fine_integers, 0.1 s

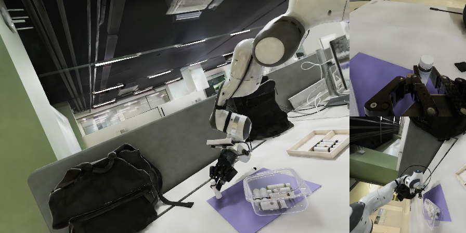R 636 235 68, -15 89 -44, 99 16 0, 23. Camera 48 597 431, 89 -46 -5, -44 -81 -37
63588,23493,6805,-13826,-16326,-8703,2318

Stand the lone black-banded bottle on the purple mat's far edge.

64198,23479,6279,-13973,-16021,-8859,13
